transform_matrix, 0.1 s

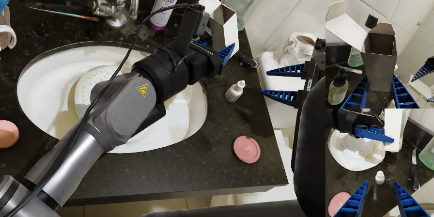R 400 -261 104, 41 67 -63, 87 -50 3, 48. L 491 -167 113, 55 -83 -7, -73 -52 44, 40. Camera 27 209 721, 43 -31 -85, -14 -95 27
right matrix: 0.290 0.867 0.405 0.400 0.555 -0.497 0.667 -0.261 0.780 0.031 -0.625 0.104; gripper: 0.048
left matrix: 0.399 -0.735 0.549 0.491 0.191 -0.519 -0.833 -0.167 0.897 0.437 -0.066 0.113; gripper: 0.040

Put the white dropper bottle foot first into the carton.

right matrix: 0.293 0.867 0.403 0.397 0.528 -0.498 0.688 -0.264 0.797 0.011 -0.604 0.098
left matrix: 0.399 -0.735 0.548 0.490 0.190 -0.519 -0.834 -0.168 0.897 0.437 -0.067 0.113; gripper: 0.035
